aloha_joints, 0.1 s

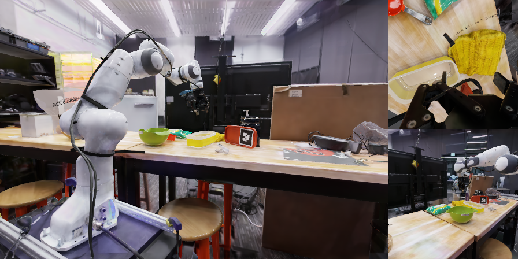R joints 2 28 -7 -70 -8 106 109, 735 -75 186, 12 -17 -98, 92 -34 18, 88. Camera -382 -568 234, 89 44 -13, 45 -89 1
[0.041, 0.482, -0.116, -1.218, -0.142, 1.845, 1.898, 1.00]

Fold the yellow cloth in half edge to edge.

[0.041, 0.478, -0.116, -1.222, -0.141, 1.839, 1.896, 1.00]
